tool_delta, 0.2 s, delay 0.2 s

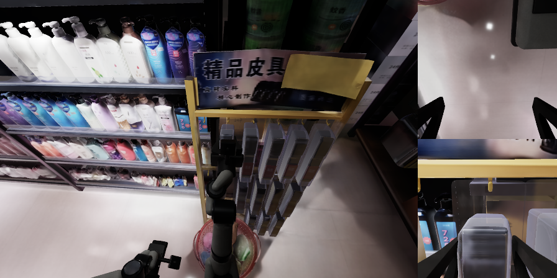R 42 509 419, 7 -7 99, 100 1 -7, 49. L -252 952 113, 1 100 0, -15 0 -99, 90. Base. Camera 1511, -3 77 64, 100 4 0

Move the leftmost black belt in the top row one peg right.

R504500500500502500515 B500500500
